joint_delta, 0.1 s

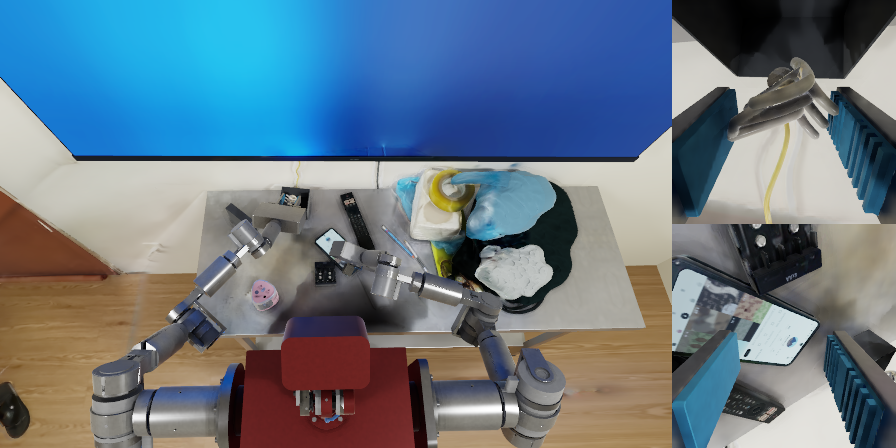R joints 146 -87 14 83 38 -68 93, 444 -45 108, 38 37 -85, 19 86 47, 44. L joints -120 -97 133 -60 -159 -38 -49, 644 114 104, 82 -20 -54, 21 98 -5, 44. Camera -36 -6 1311, 44 -2 -90, -2 -100 1

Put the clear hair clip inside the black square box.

R500500500500500500500501 L496496498520505514498498
